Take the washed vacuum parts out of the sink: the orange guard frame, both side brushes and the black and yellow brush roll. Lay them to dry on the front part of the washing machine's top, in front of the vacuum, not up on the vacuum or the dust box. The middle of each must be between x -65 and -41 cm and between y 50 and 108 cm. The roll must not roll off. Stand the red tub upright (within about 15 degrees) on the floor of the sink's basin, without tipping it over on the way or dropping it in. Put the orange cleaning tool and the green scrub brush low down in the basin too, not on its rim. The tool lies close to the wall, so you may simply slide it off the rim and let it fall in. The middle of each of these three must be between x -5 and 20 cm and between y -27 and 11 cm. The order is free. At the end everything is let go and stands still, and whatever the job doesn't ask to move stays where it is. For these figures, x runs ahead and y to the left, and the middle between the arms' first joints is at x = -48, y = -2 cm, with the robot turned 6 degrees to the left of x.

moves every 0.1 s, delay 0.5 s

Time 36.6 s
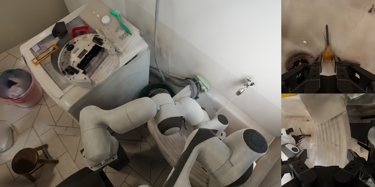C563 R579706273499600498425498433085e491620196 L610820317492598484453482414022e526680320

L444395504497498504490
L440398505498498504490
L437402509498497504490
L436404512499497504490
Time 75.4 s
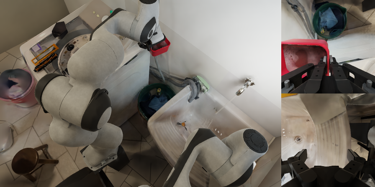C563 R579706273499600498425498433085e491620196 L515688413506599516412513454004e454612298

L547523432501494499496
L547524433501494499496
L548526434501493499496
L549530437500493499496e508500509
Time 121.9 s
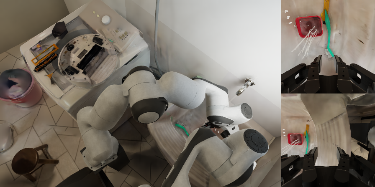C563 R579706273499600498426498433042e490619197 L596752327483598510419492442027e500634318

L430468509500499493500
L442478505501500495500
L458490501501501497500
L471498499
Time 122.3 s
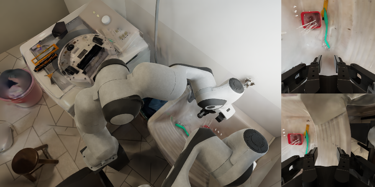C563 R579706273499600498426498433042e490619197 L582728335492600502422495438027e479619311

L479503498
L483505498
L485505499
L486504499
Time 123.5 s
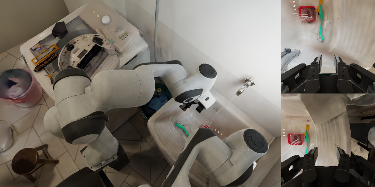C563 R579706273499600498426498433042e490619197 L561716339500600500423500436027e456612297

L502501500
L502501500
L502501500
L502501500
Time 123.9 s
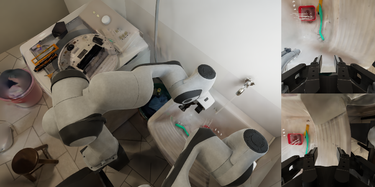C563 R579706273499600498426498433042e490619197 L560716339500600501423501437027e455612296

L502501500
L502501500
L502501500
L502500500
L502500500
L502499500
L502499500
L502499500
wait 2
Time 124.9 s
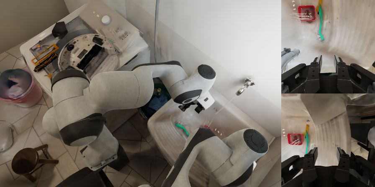C563 R579706273499600498426498433042e490619197 L560716339500600501423501436027e456612296

hold
hold
hold
hold
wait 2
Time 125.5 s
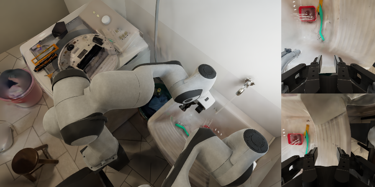C563 R579706273499600498426498433042e490619197 L561716339500600500423501436027e456612296

hold
hold
hold
hold
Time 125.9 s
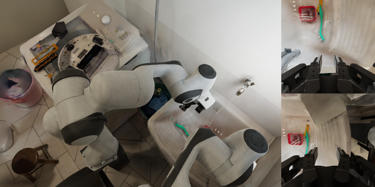C563 R579706273499600498426498433042e490619197 L561716339500600500423501436027e456612296

hold
hold
hold
hold
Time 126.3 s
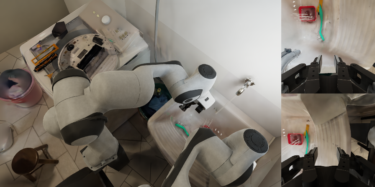C563 R579706273499600498426498433042e490619197 L561716339500600500423501436027e456612296

done
